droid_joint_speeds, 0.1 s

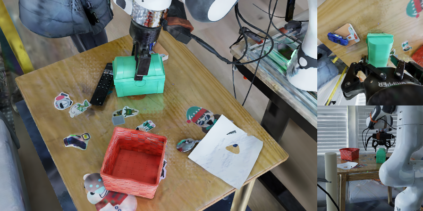R joints -11 10 2 -105 -5 127 19, 647 -115 76, 19 -8 -98, 43 90 1, 87. Camera 968 502 783, -33 -53 -78, -85 53 1

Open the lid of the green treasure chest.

[0.00, 0.00, 0.00, 0.00, 0.00, 0.00, 0.00, 0.00]
